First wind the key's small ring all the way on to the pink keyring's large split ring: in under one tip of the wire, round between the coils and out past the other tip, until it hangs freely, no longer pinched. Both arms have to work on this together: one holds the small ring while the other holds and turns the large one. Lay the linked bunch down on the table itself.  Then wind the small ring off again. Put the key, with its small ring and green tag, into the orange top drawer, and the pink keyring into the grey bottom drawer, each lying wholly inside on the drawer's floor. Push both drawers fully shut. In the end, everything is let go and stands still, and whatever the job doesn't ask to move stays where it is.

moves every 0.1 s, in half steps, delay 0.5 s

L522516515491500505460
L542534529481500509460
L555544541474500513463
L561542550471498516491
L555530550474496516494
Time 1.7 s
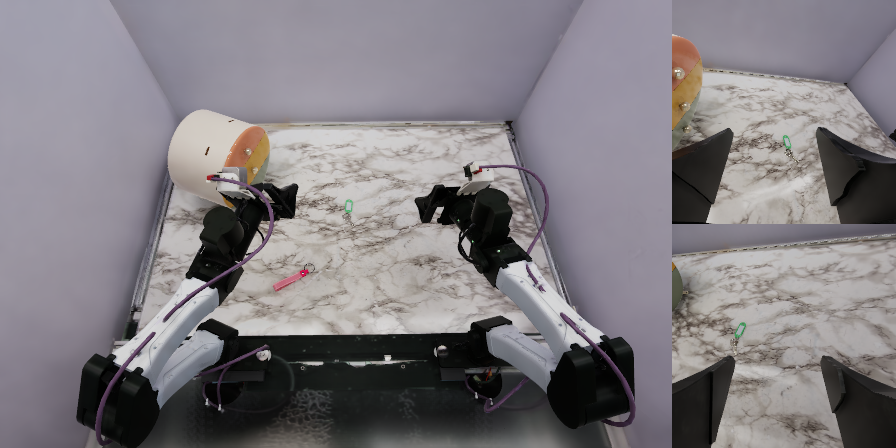C560 R562686380471528591595524522089 L468669376531495595588463470089

L548512545480496514500
L550516547477496514500
L553528547473496515500
L547530541474496513500
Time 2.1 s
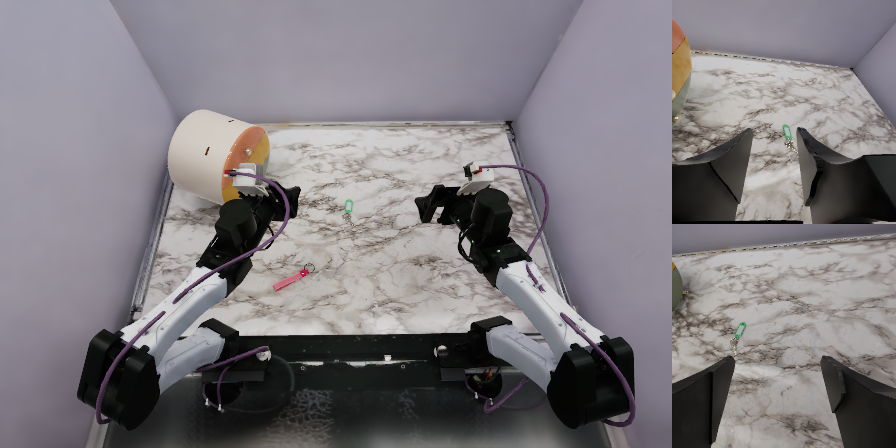C560 R562686380471528591595524522089 L476679381533512594590466473042

L548536539473496515500
L547540538471494516500
L543530537474494513500
L544536538471496513500
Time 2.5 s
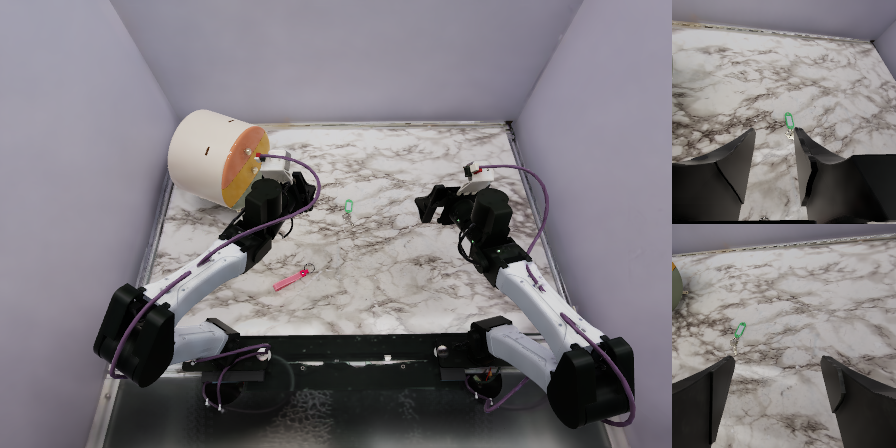C560 R562686380471528591595524522089 L484685388531527591593470477042

L542544535468496516500
L535532531474496513500
L539540529468496516500
L538550525466496519500
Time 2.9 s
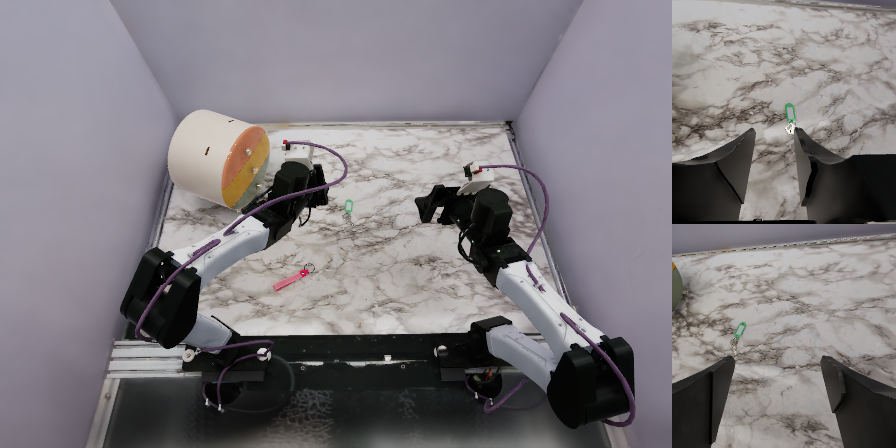C560 R562686380471528591595524522089 L493693394529544585595476481042

L530534523473496515500
L532546522467498518500
L528554515463498522500
L526534516471498516500
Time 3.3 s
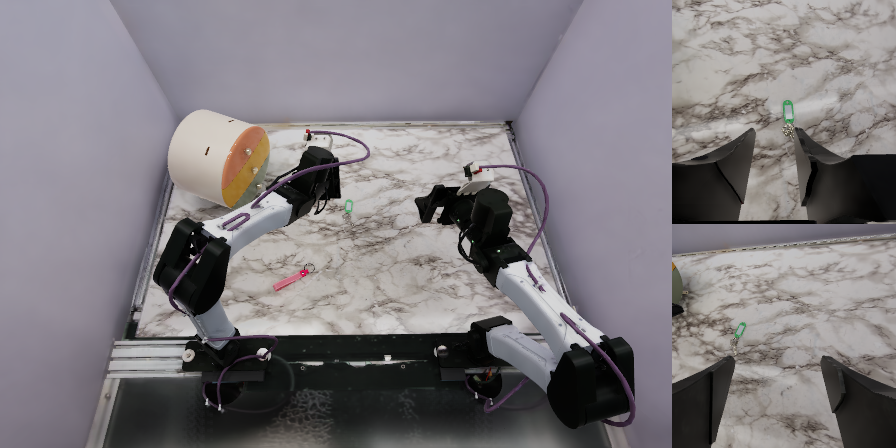C560 R562686380471528591595524522089 L499701399524558578597481484042

L524542511470498515500
L514546495467500515500
L521534505469500513500
L516526502476500509500
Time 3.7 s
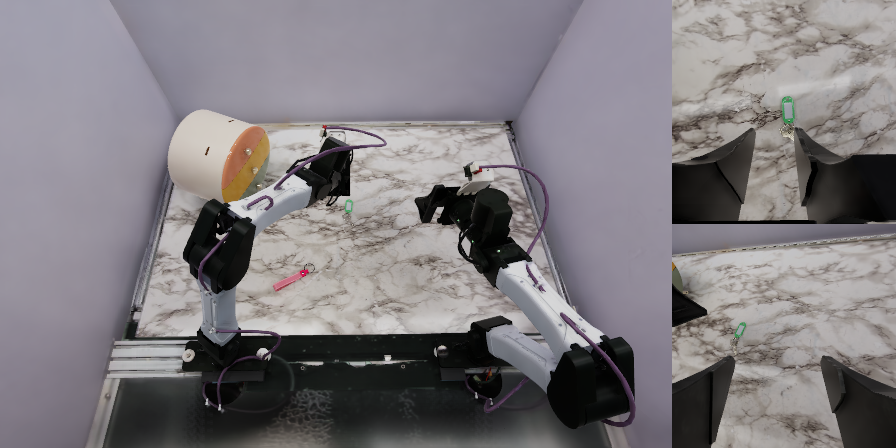C560 R562686380471528591595524522089 L504708405518571568598487487042

L507526493477500511500
L503522489479498509500
L507514496483498508500
L507514499484498507500
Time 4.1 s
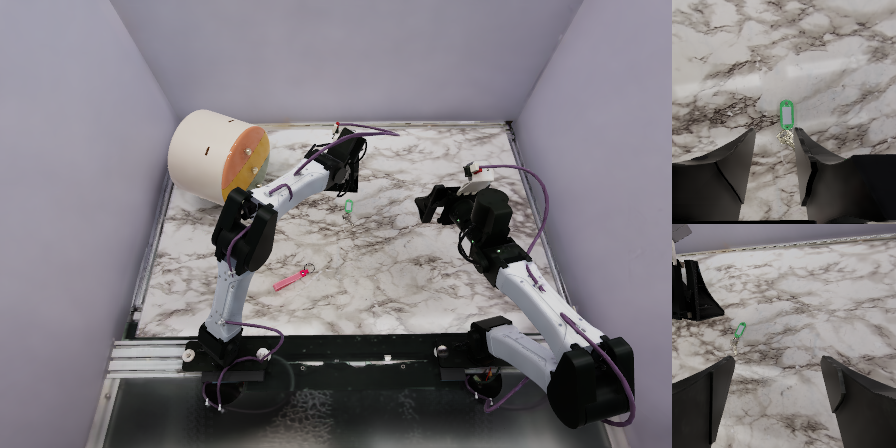C560 R562686380471528591595524522089 L508715409512580558599493489042

L503516494483498508500
L503514494484500507500
L504512496484498507500
L502512493486498505500
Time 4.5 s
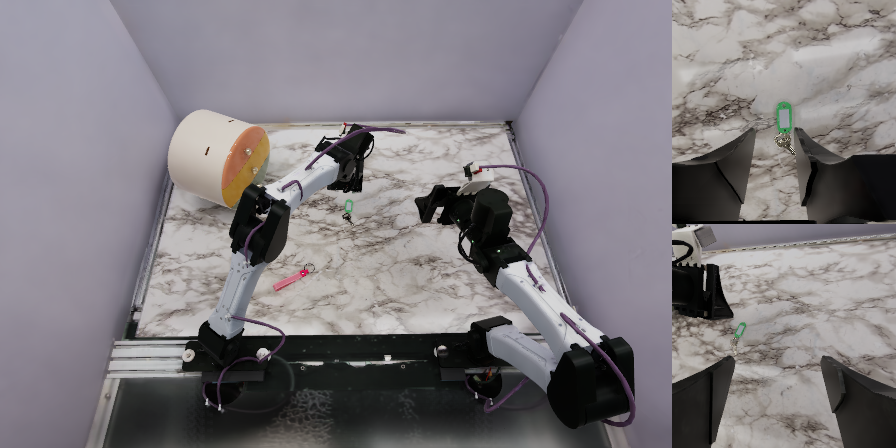C560 R562686380471528591595524522089 L510719410509586551599497489042

L500506492489498503500
L496502487491498503500
L497496489493498501500
L502492493
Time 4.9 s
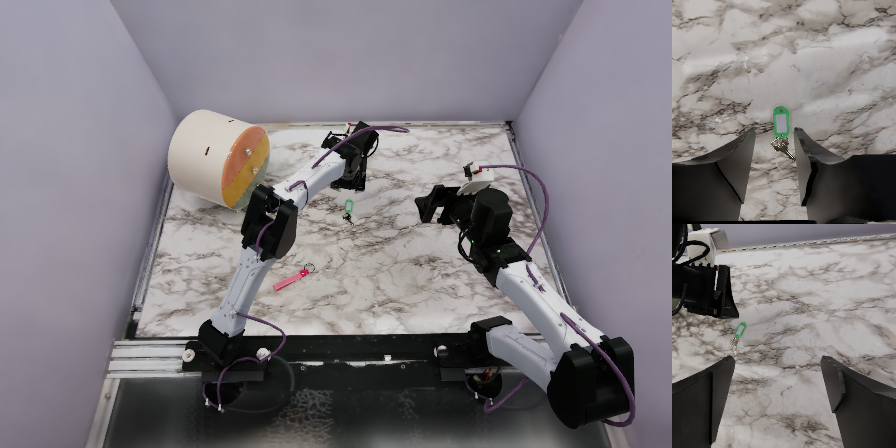C560 R562686380471528591595524522089 L511722411506589545599499489042

L502492496
L502496496
L499500496
hold
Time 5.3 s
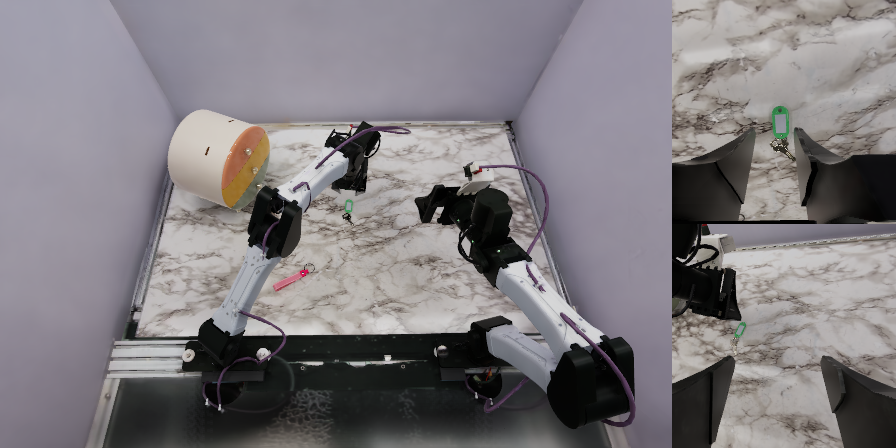C560 R562686380471528591595524522089 L511724410504591542599501489042

hold
hold
hold
L503520500503500500494
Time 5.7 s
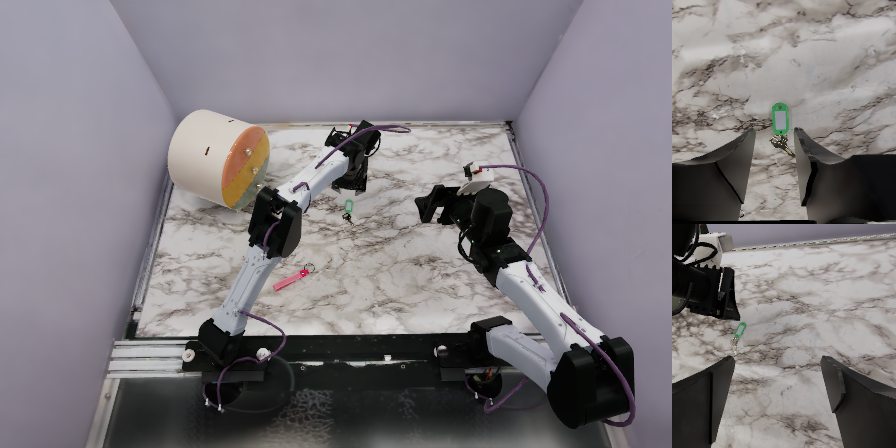C560 R562686380471528591595524522089 L511723410504591541599500490042

L506540497503500500494
L503540497500500500495
L503538497
L511524506507498496500
L510532505506498497500
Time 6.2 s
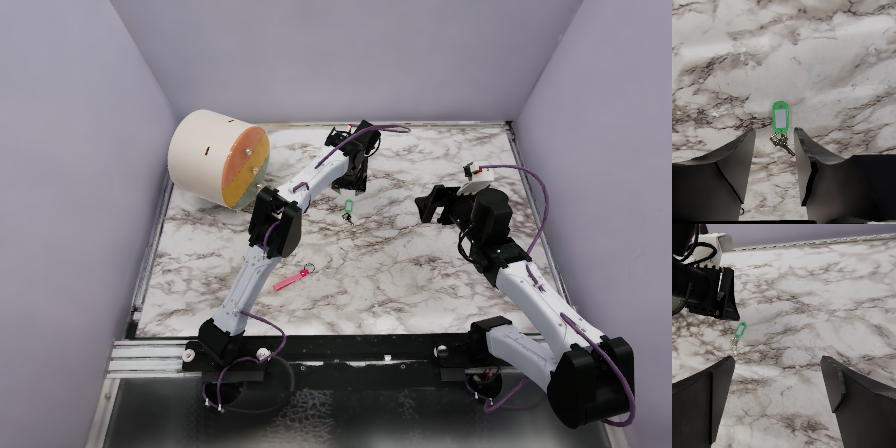C560 R562686380471528591595524522089 L511723410504591541599500490041

L506528500
L507518502
L506520503
L501522499
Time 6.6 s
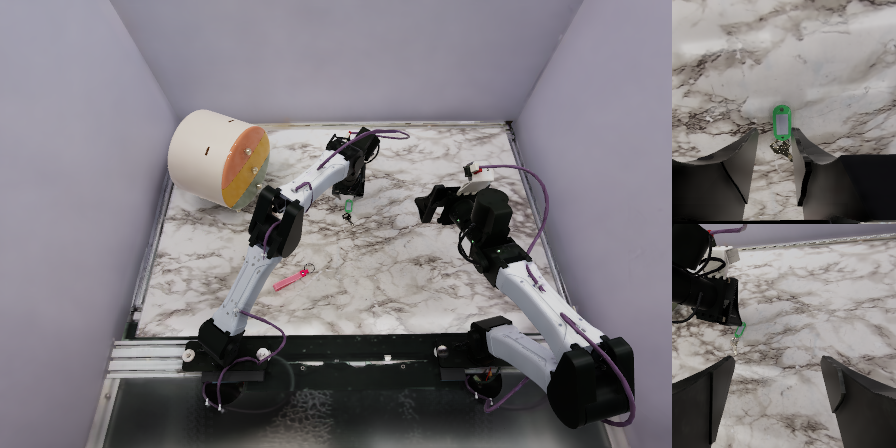C560 R562686380471528591595524522089 L511729409503592539600501490036

L501522499
L501524499
L501524499
L501520499
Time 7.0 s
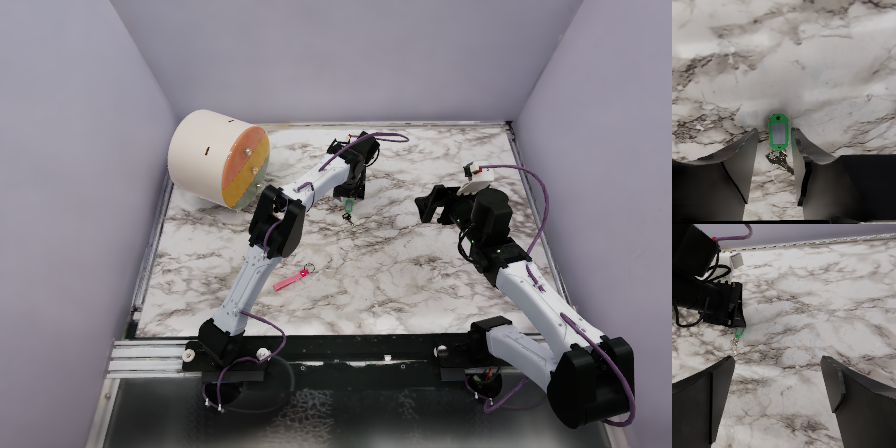C560 R562686380471529591595524522089 L511733409504592540600500491036

L501516499
L500512497
L500512497
L500512497
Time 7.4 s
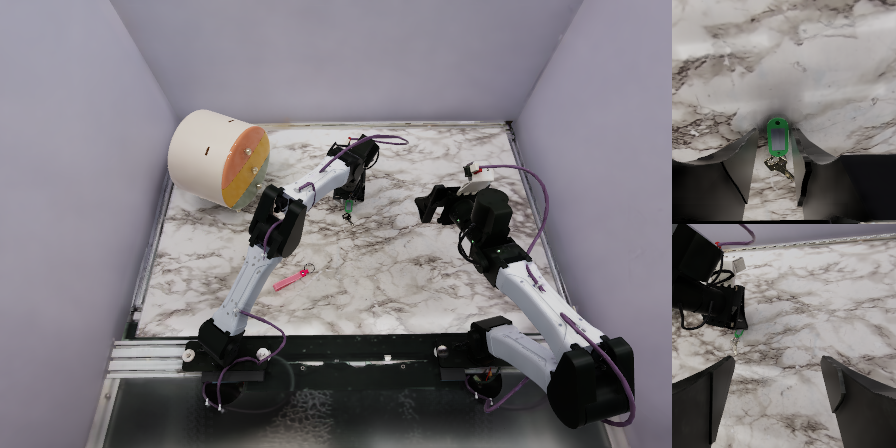C560 R562686380471529591595524522089 L511735409504592540600500491036

L499512496
L499510496
L499510496
L499510496
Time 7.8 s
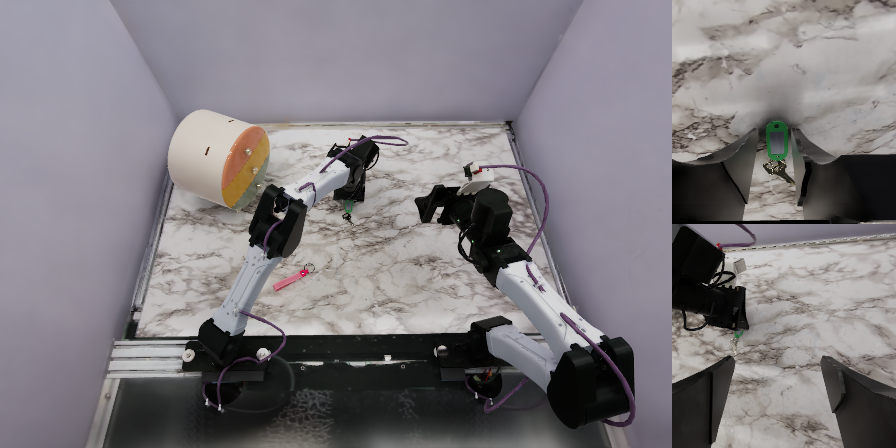C560 R562686380471529591595524522089 L512736409504591540600499491036

L499510496
L499510496
L499510496
L499510496
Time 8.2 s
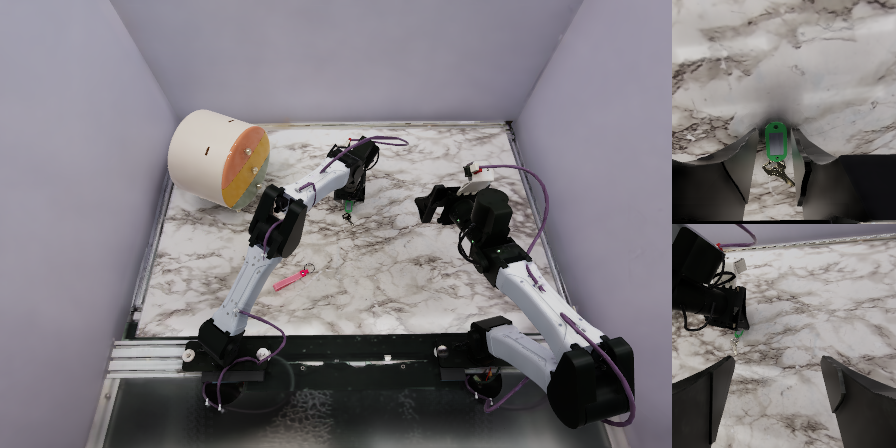C560 R562686380471529591595524522089 L512736409504591541600499491036

L499510496499500501495
L499510496499500501495
L496510496499500501490
L493510496499500501490
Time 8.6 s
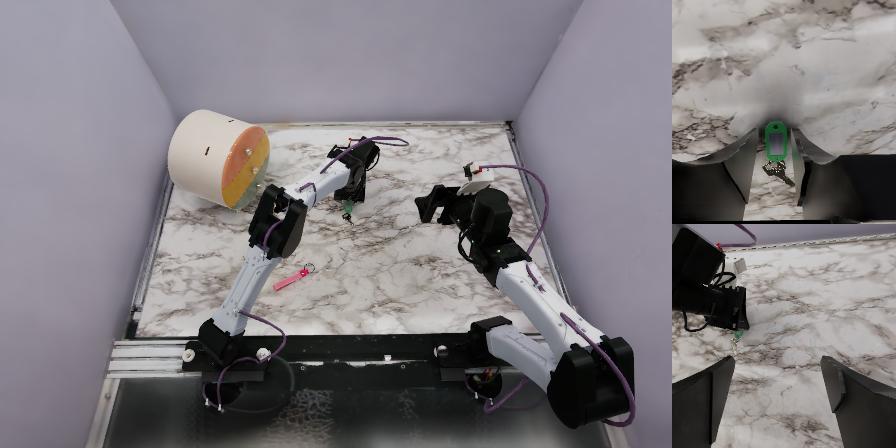C560 R562686380471529591595524522089 L512736409504591541600500491036

L493510496497500503490
L489510497497498503490
L489510494496498504490
L489510494496498504490
L490510493496500504495
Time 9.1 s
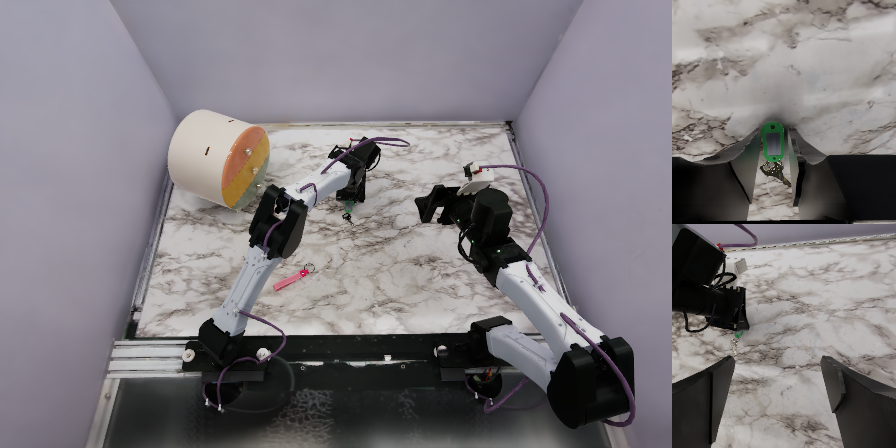C560 R562686380471529591595524522089 L513736409505590542600499490025

L492510494496500504495
L492510494496500504495
L493510493496500504505
L493510493
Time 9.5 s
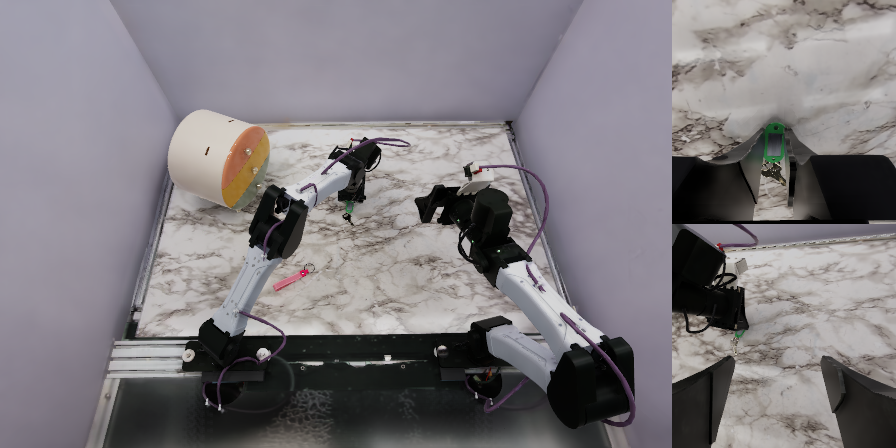C560 R562686380471529591595524522089 L513736409505590543600499491021

L493508493
L493508493
L493508493
L494508494
L496508496
L496508496
L496508496
L496508496
L496506496
L494506497
L496506496
L496506496
L496506496
L496502496
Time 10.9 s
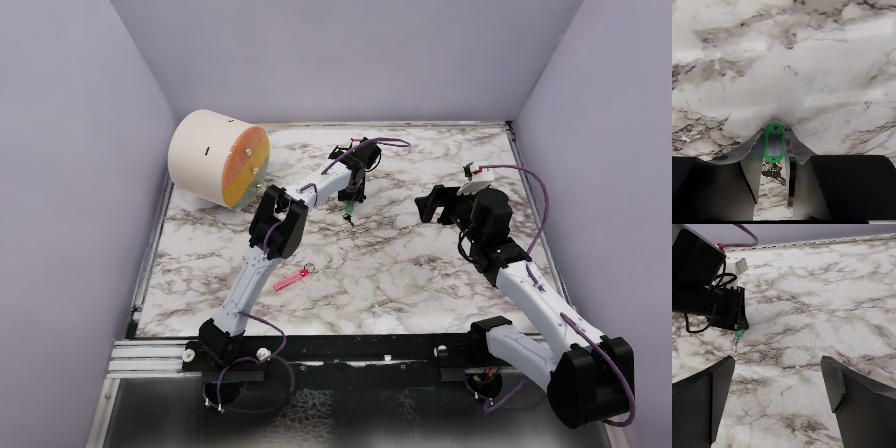C560 R562686380471529591595524522089 L513736409505590543600499491021

L496498496
L494492497
L494484497
L496474496
L499462499
L503446503
L507428510506500494500
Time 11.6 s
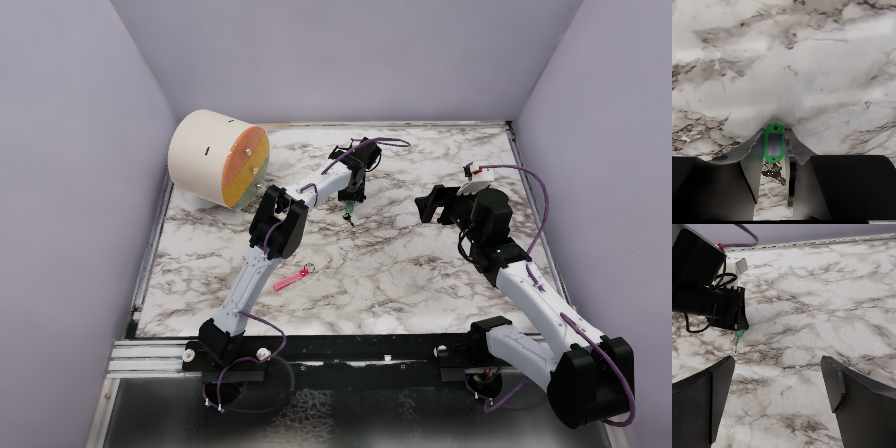C560 R562686380471529591595524522089 L513736409505590542600499491021

L508404509517512483500
L513378507529524472500
L517356506538534461500
L526358519538530461500
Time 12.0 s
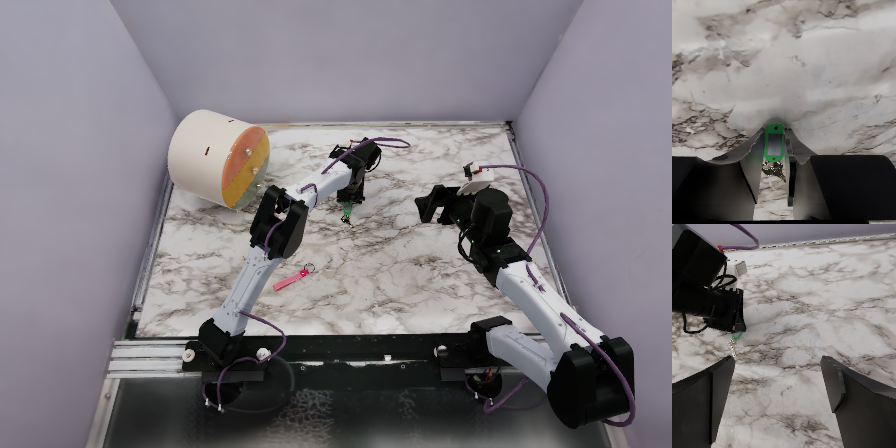C560 R562686380471529591595524522089 L511736406500593537600503491021

L545364551542522460500
L551380565542514463500
L541376546542520460500
L535360528544530456500
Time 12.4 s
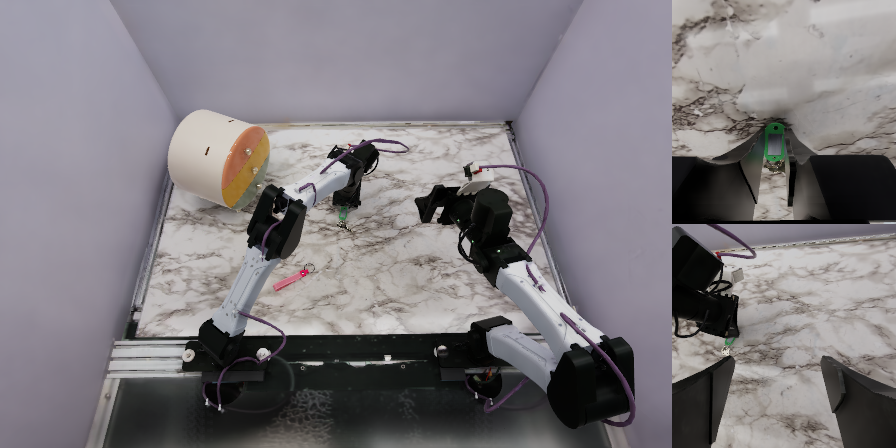C560 R562686380471529591595524522089 L506735399499595532599506485021

L533356529542528457500
L543348548545520457500
L552362561543514462500
L543366542544522459500
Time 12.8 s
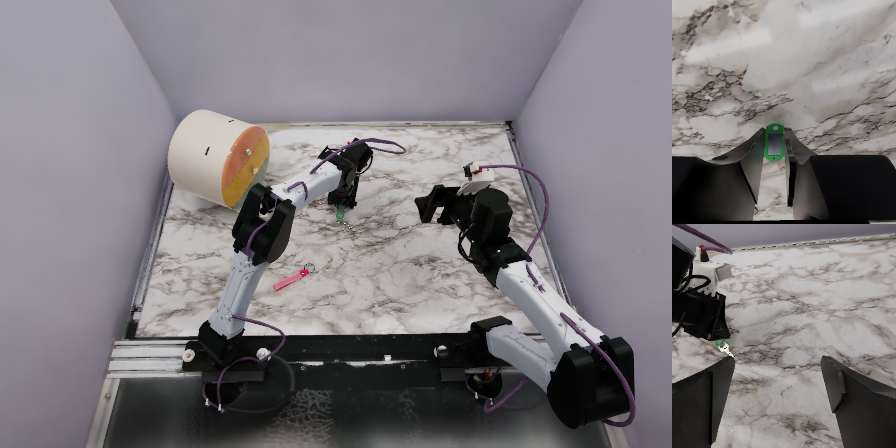C560 R562686380471529591595524522089 L507730399508593537598500478021

R492502494504486502460 L535360522545530455500
R492502494504486502460 L532360522544528456500
R489502494504486502460 L539352538545522457500
R494496497506492500468 L548360554543514462500
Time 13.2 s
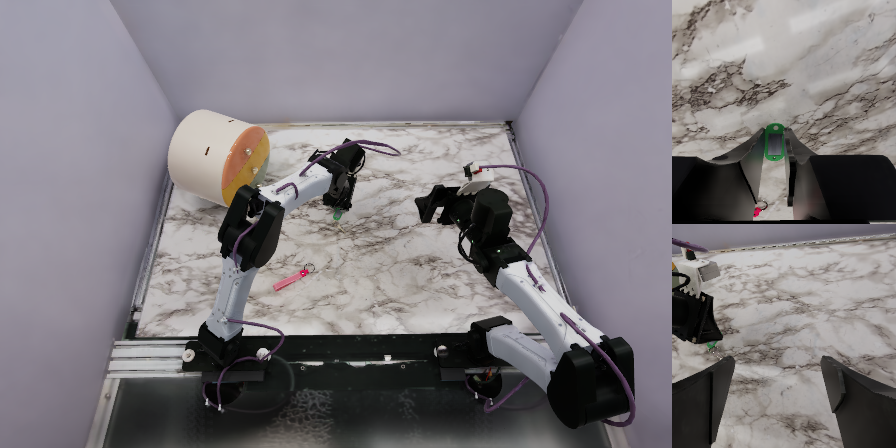C560 R562686380471529591595524522089 L506724398518590540595494471021

R487492495511480500472 L541364538544522459500
R479494490514468500485 L533358518548532455500
R480496491514470500500 L531358518546530456500
R483492494511478500500 L535354531546522459500
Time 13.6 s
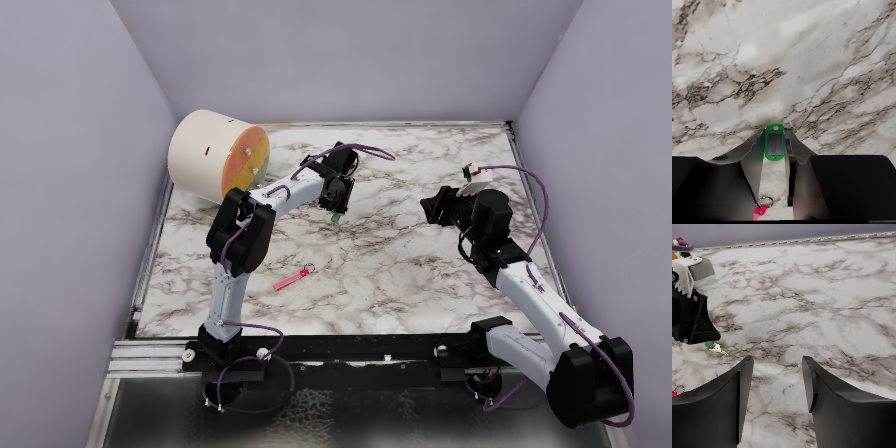C560 R561688379467529590593525526047 L505721395527587541592489463021

R486488497511486500500 L545358548545516463500
R483490494513478502500 L542362532546524459500
R476496489516466502500 L535354514548534455500
R478498491514470500500 L532356514546530456500
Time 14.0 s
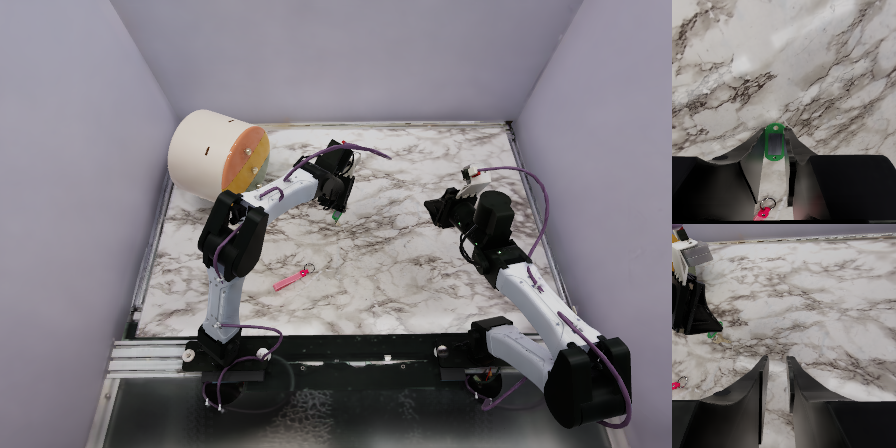C560 R560688378459527587590525535020 L504719392535585540588485456021

R482496492511476500500 L533354524546524459500
R486490494510486499500 L540362536545516463500
R480490491513476502500 L536364521548524460500
R472494488516466502500 L528360504551534455500
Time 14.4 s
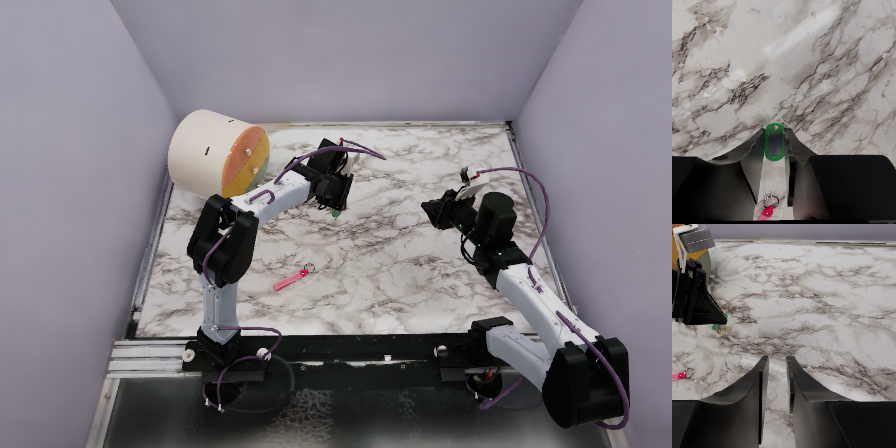C560 R558688377451524584587524543020 L505715392543580542584481450021

R462498483518454502500 L526344489555542448500
R469498485516464502500 L530340505555536451500
R478492488514474500500 L536346518553528458500
R475488485517470500500 L538352511555532456500
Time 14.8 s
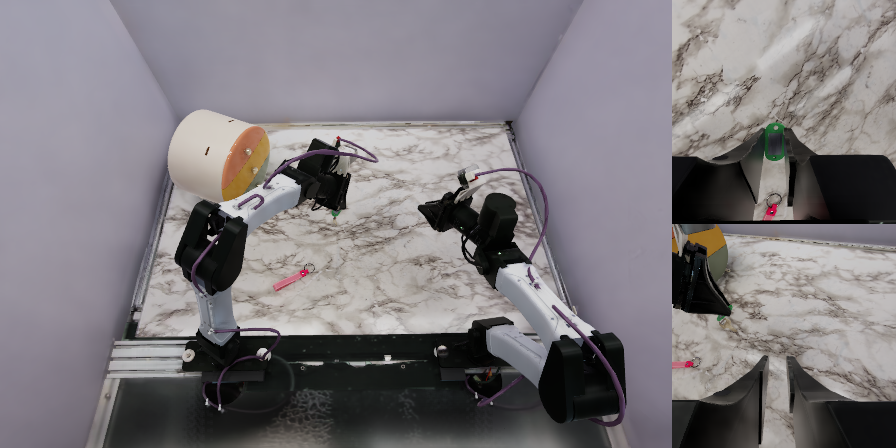C560 R555688376443521580582524552020 L506711391551575543580478444021

R466490485518462502500 L531358492555538453500
R457496480520454503500 L526352478558546448500
R465496484517464503500 L526348489556538452500
R478488485516474502500 L530352505555530459500
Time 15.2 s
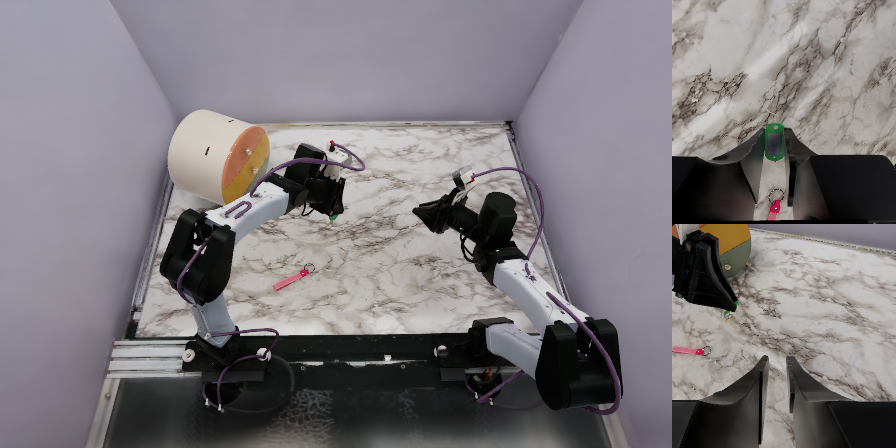C560 R551689374431517570572523565020 L505706387563566541570473434021

R472486482518470502500 L530354497556532458500
R461490479518462502500 L526360481556540455500
R448496477518452502500 L521358464559546449500
R441494476521448502500 L519350459565550447500
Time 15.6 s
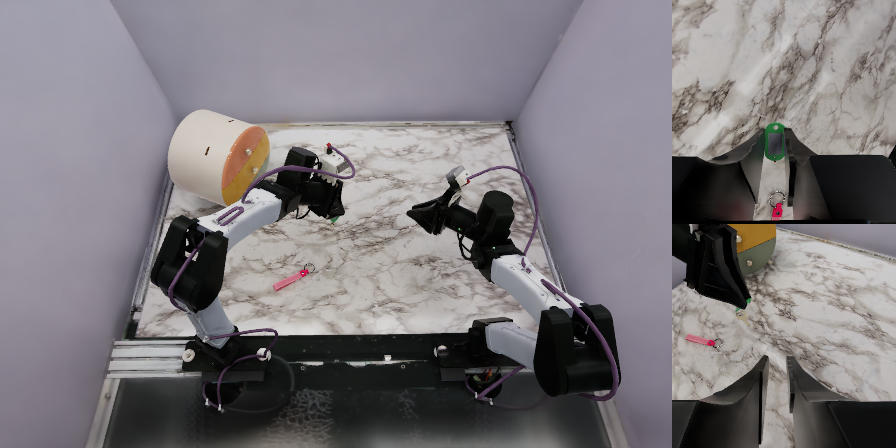C560 R547690373420513559560521577020 L505703382574557536559470425021

R452480482521458502500 L523354472562542452500
R452470485527458505500 L522356468564542451500
R454468486527460505500 L521362464565542452500
R448474486525458504500 L514370457562542452500
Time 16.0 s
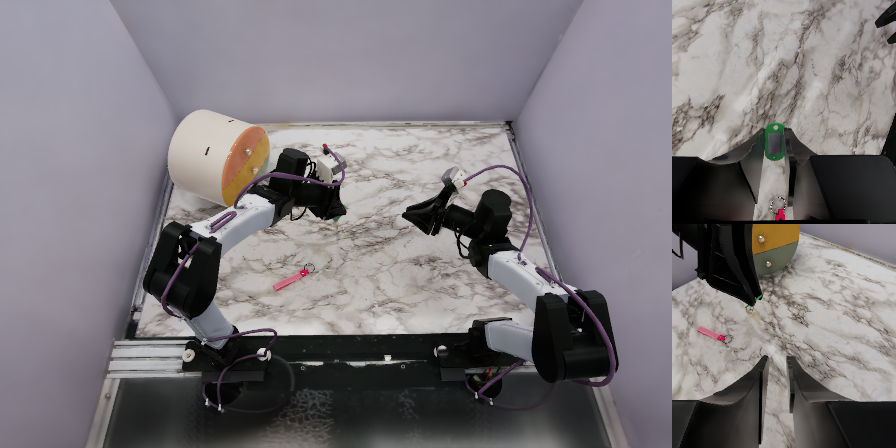C560 R543691371413510548549519585020 L506700379583547531548469418021

R452478485523460503500 L512372458562540455500
R461476488520466503500 L512372464559536458500
R468480489518472505500 L509376466556532460500
R473484492514476503500 L506382469552528465500
